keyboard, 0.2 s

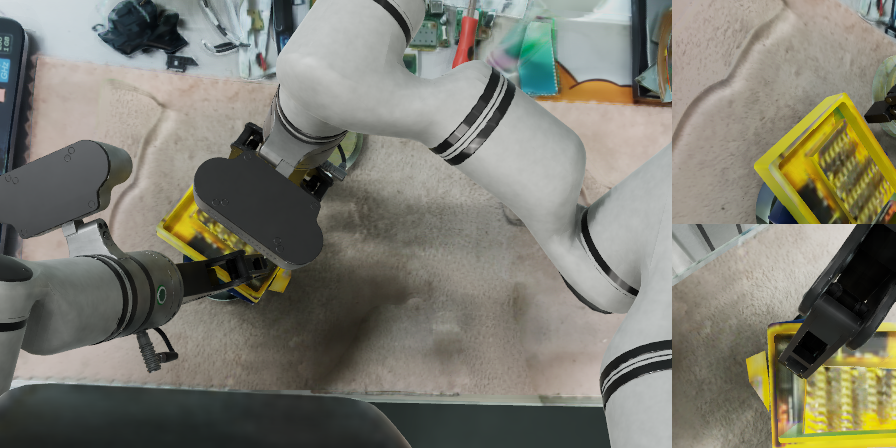R 66 811 149, -6 99 -9, -83 0 56, 48. L 28 800 63, 45 88 15, 84 -47 27, 44. Camera 864, 15 98 14, 99 -15 0

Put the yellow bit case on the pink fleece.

R> a3 s4 L> d2 w5
